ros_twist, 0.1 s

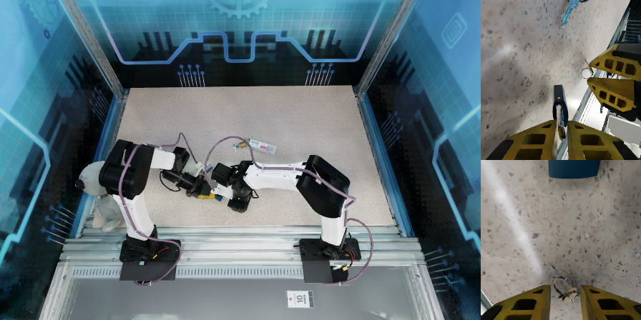R 160 -2 24, 1 5 -100, 94 -33 -1, 18. L 192 103 32, -31 -82 -48, -14 -46 88, 6. Camera -190 -7 946, 51 0 -86, -1 -100 -1

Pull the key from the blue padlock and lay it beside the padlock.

right_twist: {linear: {x: -0.002, y: 0.004, z: 0.002}, angular: {x: 0.06, y: -0.01, z: 0.00}}
right_gripper: {position: 0.036}
left_twist: {linear: {x: 0.000, y: 0.000, z: 0.000}, angular: {x: 0.00, y: 0.00, z: 0.00}}
left_gripper: {position: 0.019}
